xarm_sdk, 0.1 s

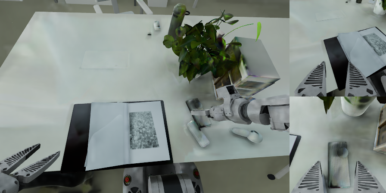R 607 -169 55, 37 7 -93, 18 -98 0, 106. L 446 486 147, 58 -22 -78, -35 -94 0, 69. Camera 399 174 627, 46 -8 -88, -6 -100 6
right.set_servo_cartesian([607.1, -169.2, 55.3, -180.0, -22.1, 10.1])
right.set_gripper_position(752)
left.set_servo_cartesian([445.7, 485.9, 147.2, -179.9, -38.4, -20.7])
left.set_gripper_position(491)

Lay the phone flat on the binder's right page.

right.set_servo_cartesian([609.2, -168.1, 46.9, -179.9, -22.2, 10.9])
right.set_gripper_position(763)
left.set_servo_cartesian([445.5, 485.7, 147.2, -179.9, -38.4, -20.8])
left.set_gripper_position(499)
